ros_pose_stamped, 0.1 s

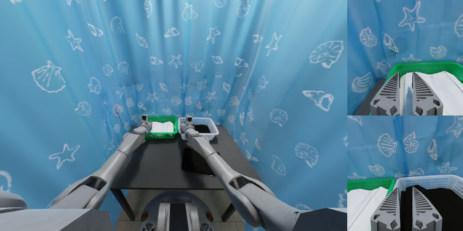R 638 -76 138, 94 3 -33, 0 -100 -9, 44. L 648 259 146, 94 10 -33, 7 -99 -9, 43. Base. Camera -117 24 656, 86 0 -51, 0 -100 0
right_pose: {position: {x: 0.6385, y: -0.0762, z: 0.1377}, orientation: {x: -0.816, y: 0.026, z: -0.577, w: 0.037}}
right_gripper: {position: 0.0442}
left_pose: {position: {x: 0.6485, y: 0.2590, z: 0.1457}, orientation: {x: -0.816, y: -0.002, z: -0.575, w: 0.059}}
left_gripper: {position: 0.0433}
base: {forward: 0.0000, left: 0.0000, turn_left: 0.000}

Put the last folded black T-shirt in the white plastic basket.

right_pose: {position: {x: 0.6367, y: -0.0783, z: 0.1496}, orientation: {x: -0.813, y: 0.028, z: -0.580, w: 0.036}}
right_gripper: {position: 0.0445}
left_pose: {position: {x: 0.6467, y: 0.2576, z: 0.1573}, orientation: {x: -0.815, y: -0.001, z: -0.576, w: 0.059}}
left_gripper: {position: 0.0451}
